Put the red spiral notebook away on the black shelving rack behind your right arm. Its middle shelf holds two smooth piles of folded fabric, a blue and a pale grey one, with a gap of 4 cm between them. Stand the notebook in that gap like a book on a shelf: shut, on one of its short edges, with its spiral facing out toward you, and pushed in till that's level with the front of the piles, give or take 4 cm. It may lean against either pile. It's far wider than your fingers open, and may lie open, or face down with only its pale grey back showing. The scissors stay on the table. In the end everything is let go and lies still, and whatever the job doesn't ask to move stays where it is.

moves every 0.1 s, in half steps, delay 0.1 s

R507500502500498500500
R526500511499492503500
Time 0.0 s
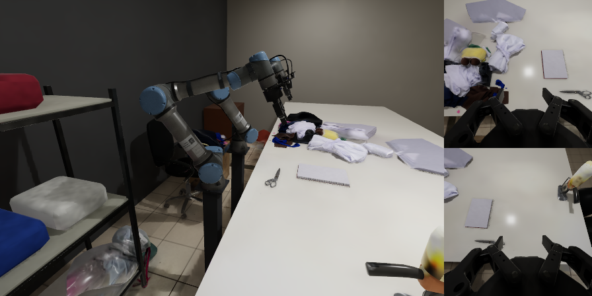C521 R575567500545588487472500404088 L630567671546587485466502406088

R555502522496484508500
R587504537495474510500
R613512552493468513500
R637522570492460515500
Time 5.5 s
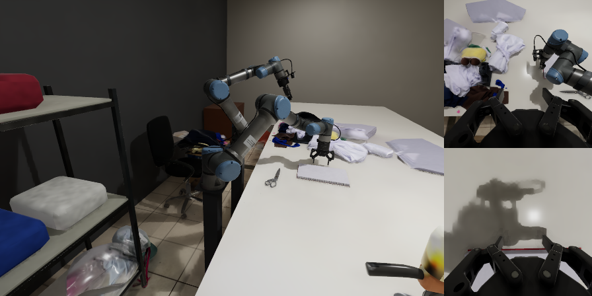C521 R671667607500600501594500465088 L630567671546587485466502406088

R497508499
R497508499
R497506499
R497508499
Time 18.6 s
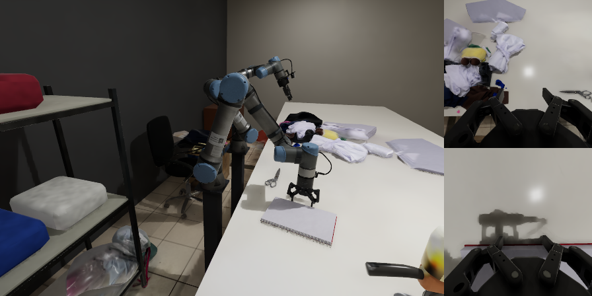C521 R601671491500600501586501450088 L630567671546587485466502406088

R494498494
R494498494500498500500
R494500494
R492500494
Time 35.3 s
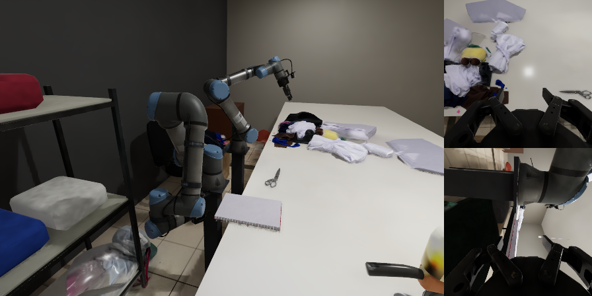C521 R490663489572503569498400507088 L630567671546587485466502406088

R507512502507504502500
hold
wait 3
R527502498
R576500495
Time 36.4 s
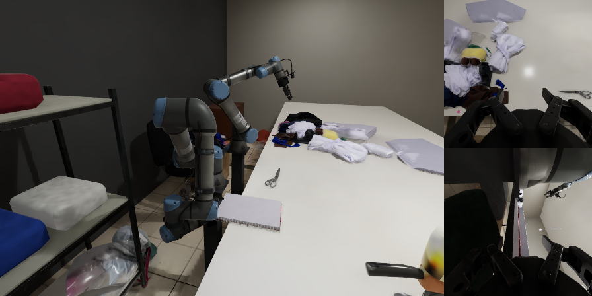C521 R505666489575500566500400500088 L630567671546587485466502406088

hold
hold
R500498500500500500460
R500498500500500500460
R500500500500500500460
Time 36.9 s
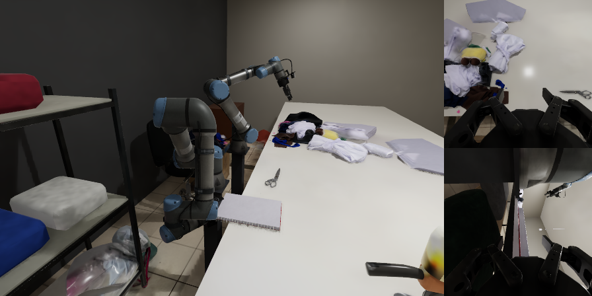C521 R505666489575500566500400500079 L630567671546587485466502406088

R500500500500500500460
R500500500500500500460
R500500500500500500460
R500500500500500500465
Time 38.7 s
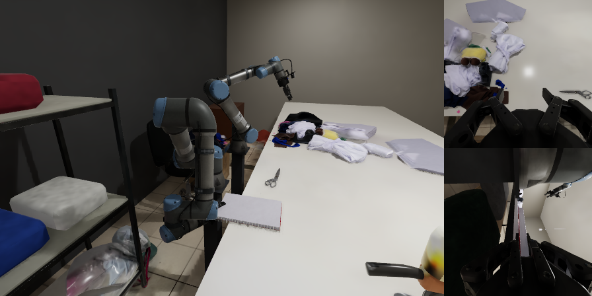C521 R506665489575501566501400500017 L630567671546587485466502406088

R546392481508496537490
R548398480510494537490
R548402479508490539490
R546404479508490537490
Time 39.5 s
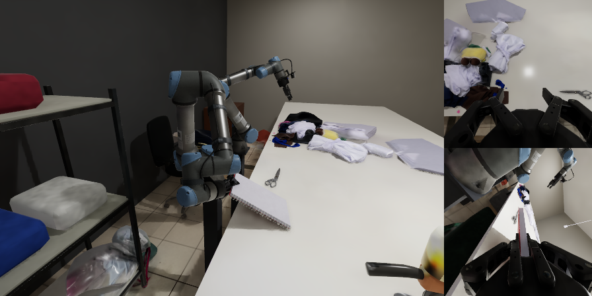C521 R520632482560527575545411496017 L630567671546587485466502406088

R522438483497472530490
R522440483496472528490
R521440481496472528490
R520440483497472530490
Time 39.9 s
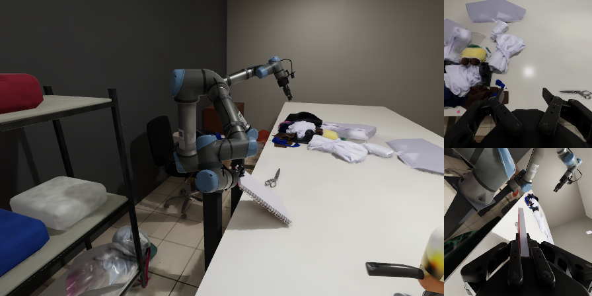C521 R524621479540538583562421506017 L630567671546587485466502406088

R520438483497472530490
R520438483496470528490
R519440481495470529490
R518444484495470529490
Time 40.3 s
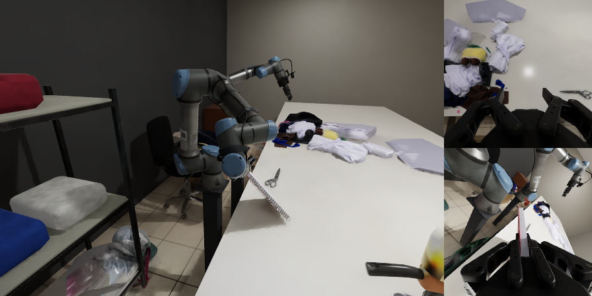C521 R527609476516545588573435520017 L630567671546587485466502406088

R516446484492472528490
R516448484491472526490
R515448483487472525490
R515450483487470525490
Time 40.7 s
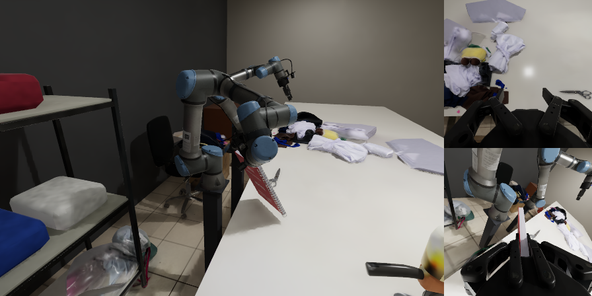C521 R530599473491551586578450538017 L630567671546587485466502406088

R514452483484470522490
R514454485484470522490
R512454486483470520490
R512454484484470522490
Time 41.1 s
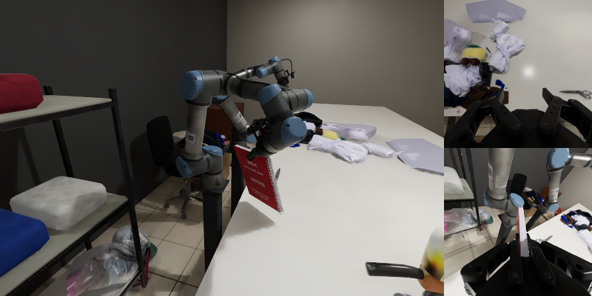C521 R532590470468556576575466557017 L630567671546587485466502406088

R512454484481468521490
R514454483481468521490
R514454483481468521490
R514454483482470522490
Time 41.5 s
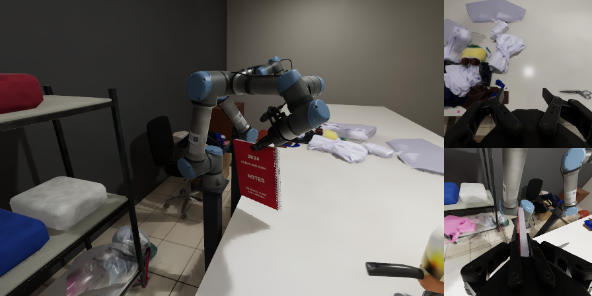C521 R534581467444558559563485576017 L630567671546587485466502406088

R512454484481470521490
R514454483483470520490
R509472489489480512490
R505490496495492506490
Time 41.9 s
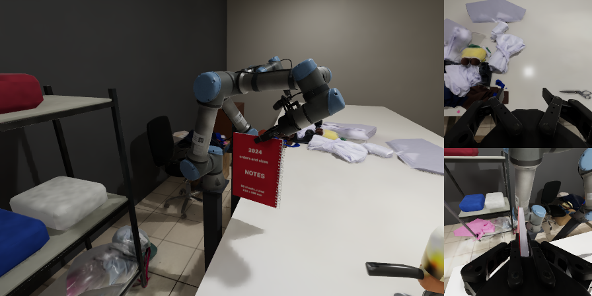C521 R536573464428556541549500587017 L630567671546587485466502406088

R500500500
hold
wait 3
R489504487
R457516451501496496490
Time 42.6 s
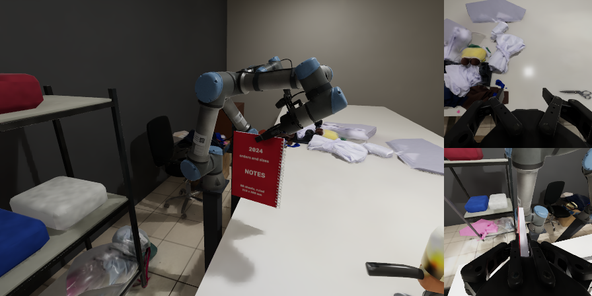C521 R536573464428556541550500587017 L630567671546587485466502406088

R408532401501492491490
R353544362501486489490
R305546341501484489490
R263544342499482492490
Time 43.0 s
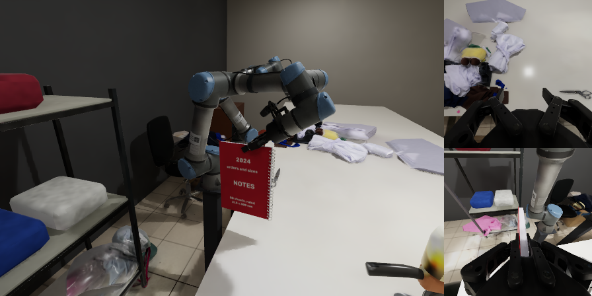C521 R517578445429559537544498590017 L630567671546587485466502406088

R233536358501484497490
R219526388503484501490
R225516419504486507490
R252506453505490509490
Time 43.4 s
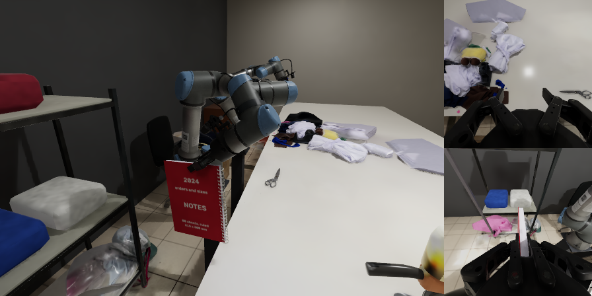C521 R469585420426560530535496594017 L630567671546587485466502406088

R304500476505494509490
R376496493504496507490
R445498499
R487500500
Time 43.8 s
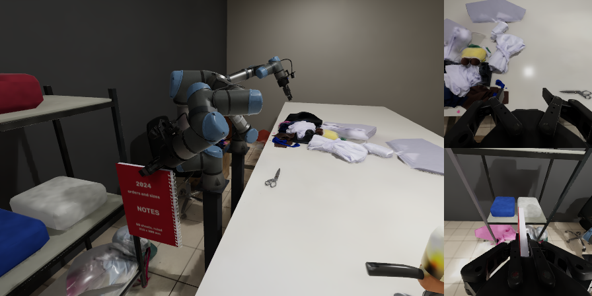C521 R436585416422556529531495595017 L630567671546587485466502406088

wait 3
R496504499
R480512496499500498490
R456524493499500496490
R428536491500498494490
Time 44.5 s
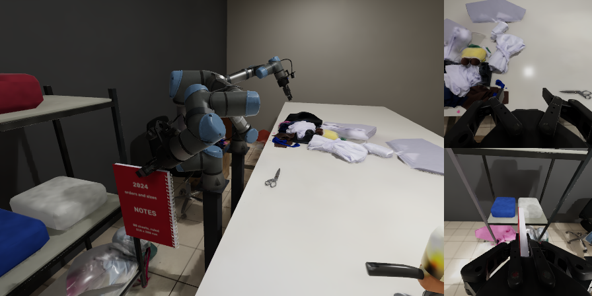C521 R432587415422556528531495595017 L630567671546587485466502406088

R407544492500498494490
R387550496500498494490
R373552504498498494490
R358552516
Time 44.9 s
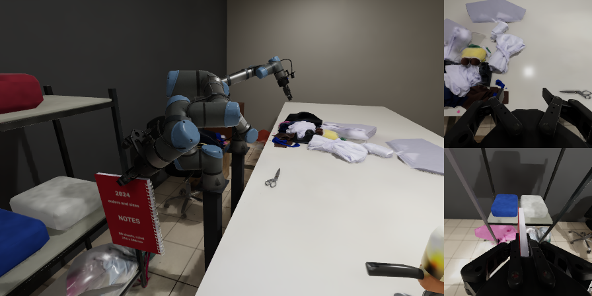C521 R416594414424559527530495595017 L630567671546587485466502406088

R352548528499498498490
R345542541
R347540555499498503490
R351534566
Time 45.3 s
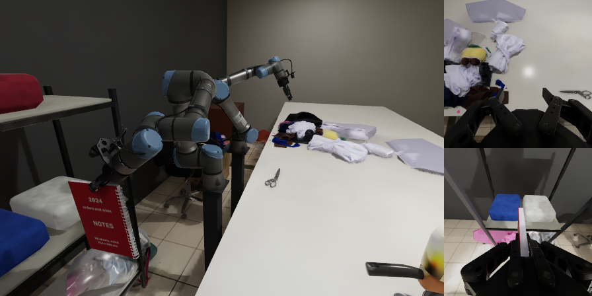C521 R389603419425561525529495596017 L630567671546587485466502406088

R362528575502500506490
R378518578502502506490
R396516577504502507490
R417512570504502505490
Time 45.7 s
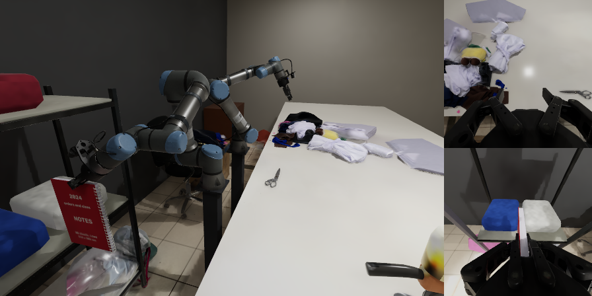C521 R364607433423558526529496596017 L630567671546587485466502406088

R438508557504502505490
R463504535
R484502516
R497502503
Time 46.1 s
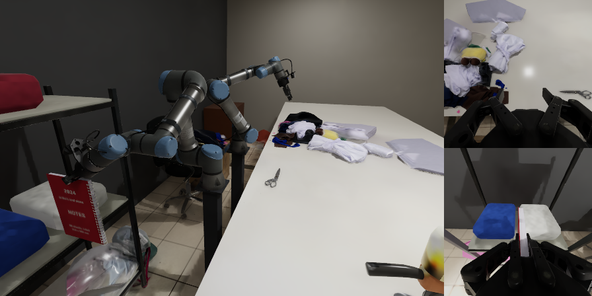C521 R354608442421555527530495595017 L630567671546587485466502406088

hold
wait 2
R489506504
R479510507
R469514510
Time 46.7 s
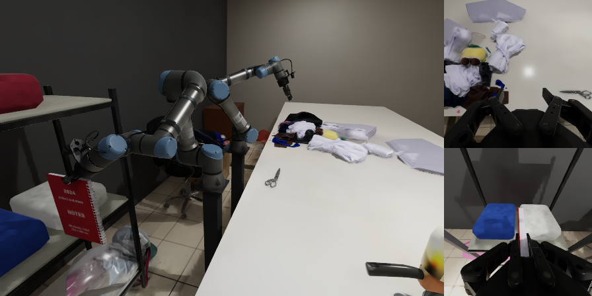C521 R353609443421555527530495595017 L630567671546587485466502406088

R471514509
R469514510
R471512509
R475512508
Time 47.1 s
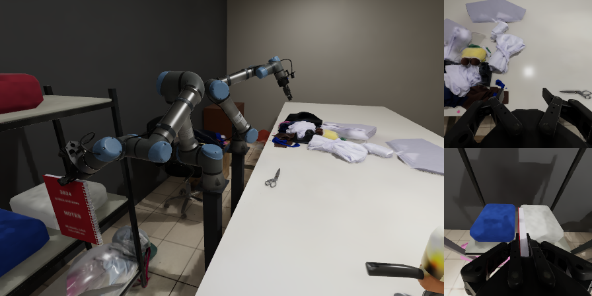C521 R347612445421555528530495595017 L630567671546587485466502406088

R475508508
R473506507
R469506508
R469508508
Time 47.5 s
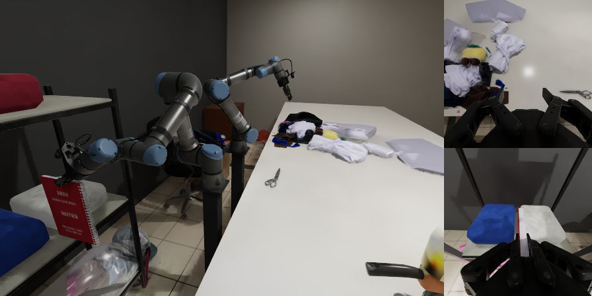C521 R342613446421555528530495595017 L630567671546587485466502406088

R469508510
R469506510
R477504505
R475502506
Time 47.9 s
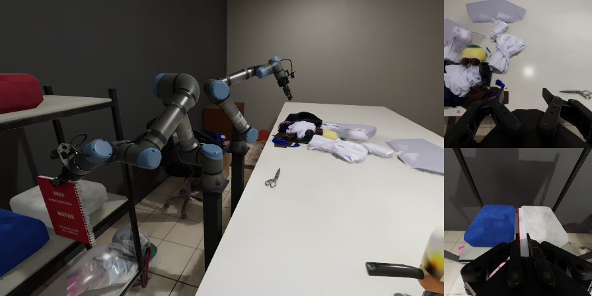C521 R337615448421555528530495595017 L630567671546587485466502406088

R473502507
R468502510
R469502508
R469500508
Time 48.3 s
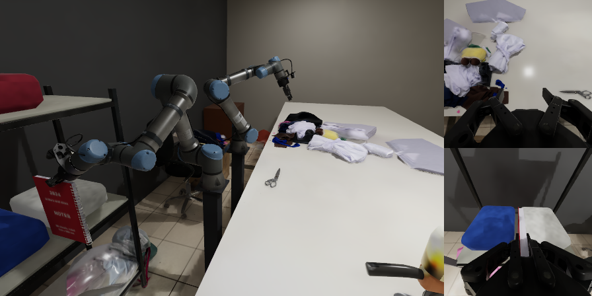C521 R332615450421555528530495595017 L630567671546587485466502406088

R467500508
R473500507
R473500507
R473500507
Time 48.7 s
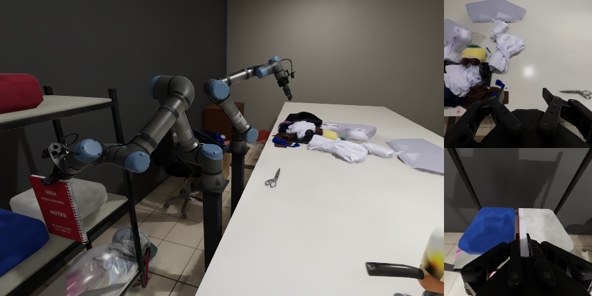C521 R327615451421555528530495595017 L630567671546587485466502406088

R468500510
R468502510
R467500508
R469500508
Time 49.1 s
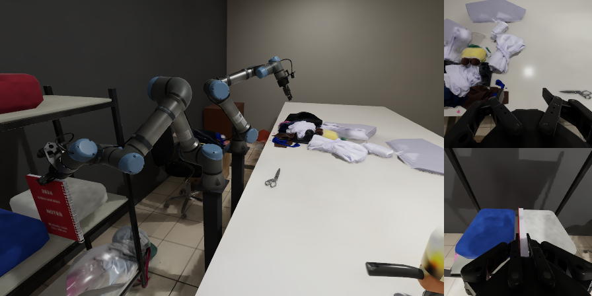C521 R321616453422555528530495595017 L630567671546587485466502406088

R475500506
R473502508
R471500507
R467500508
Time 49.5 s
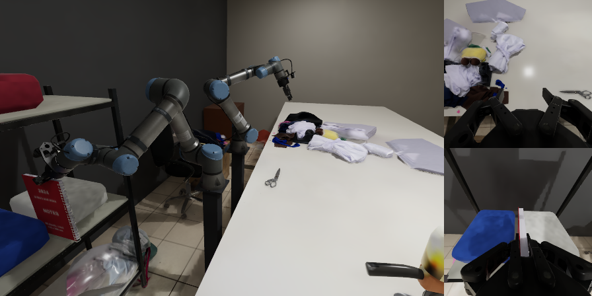C521 R316616455422555528530495595017 L630567671546587485466502406088

R469500508
R468500510
R468500510
R473500507
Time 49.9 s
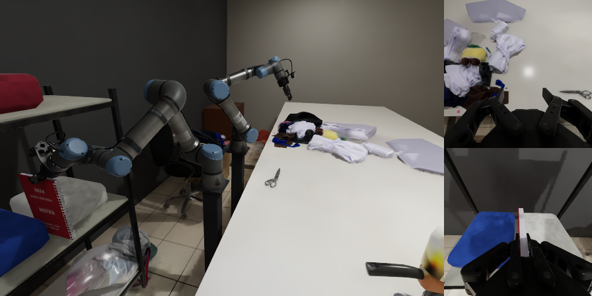C521 R310616457422555528530495595017 L630567671546587485466502406088

R475500506
R473500507
R468500510
R467500508
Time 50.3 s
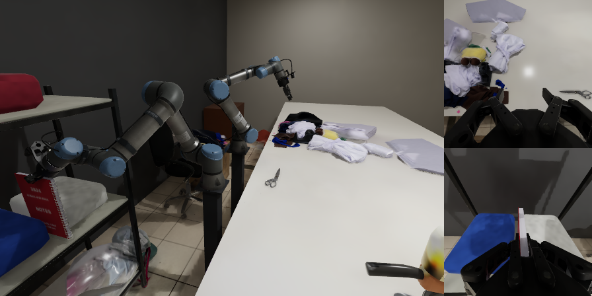C521 R306616458422555528530495595017 L630567671546587485466502406088

R469500508
R471500507
R473500508
R483500505
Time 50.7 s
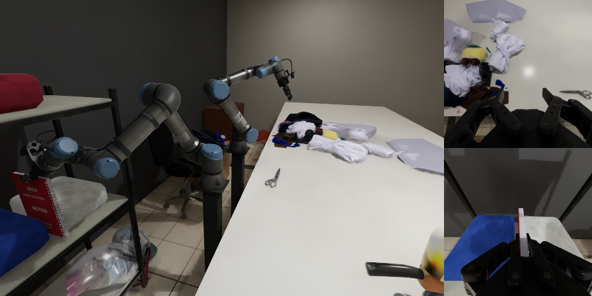C521 R301616460422555528530495595017 L630567671546587485466502406088

R485500505
R484500503
R480500504
R482500504
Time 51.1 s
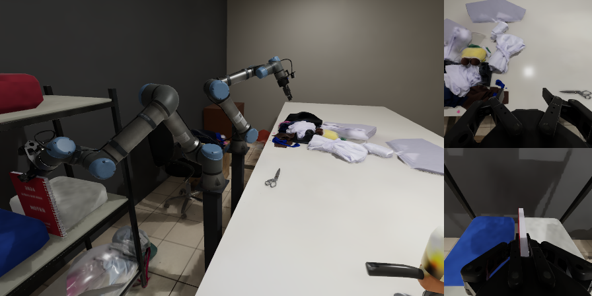C521 R297616461422555528530495595017 L630567671546587485466502406088

R484500503
R484500503
R486500502
R487498504
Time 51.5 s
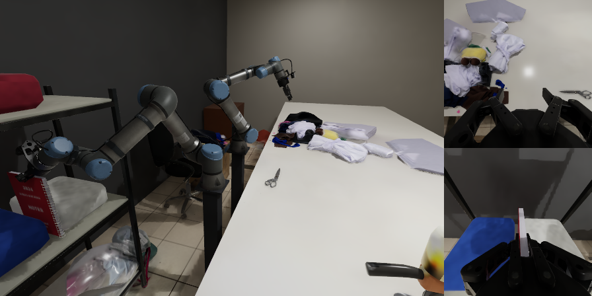C521 R295617462422555528530495595017 L630567671546587485466502406088

R489498504
R490500501
R492500501
R492500501
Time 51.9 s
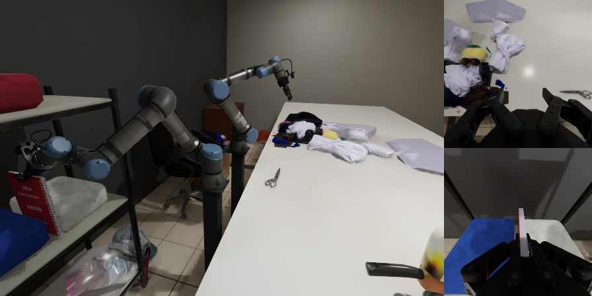C521 R293617462422555528530495595017 L630567671546587485466502406088

R492498502
R492500501
R494498500
R494500500
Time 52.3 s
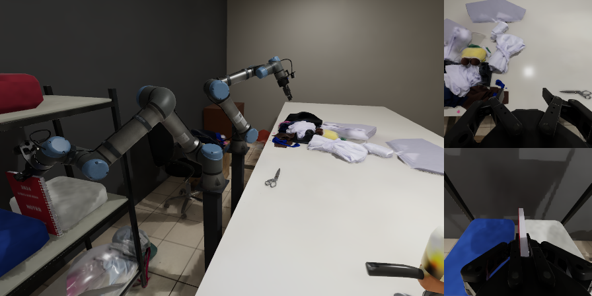C521 R292617463422555528530495595017 L630567671546587485466502406088

R494498500
R492500501
R492498501
R492500502
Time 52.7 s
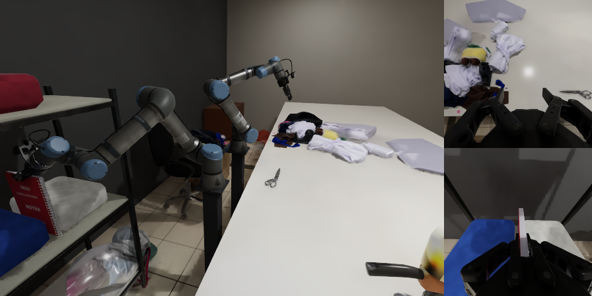C521 R291617463422555528530495595017 L630567671546587485466502406088

R494498502
R494500500
R494500500
R494500500
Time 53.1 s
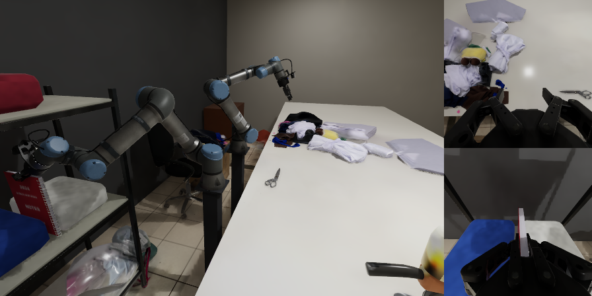C521 R290617463422555528530495595017 L630567671546587485466502406088

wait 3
R499500498
R500502500
R500504500
R500506500
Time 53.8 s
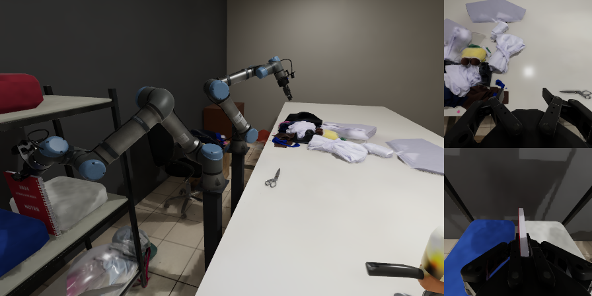C521 R290617463421555528530495595017 L630567671546587485466502406088

R500508500
R500508500
R501508502
R501508502
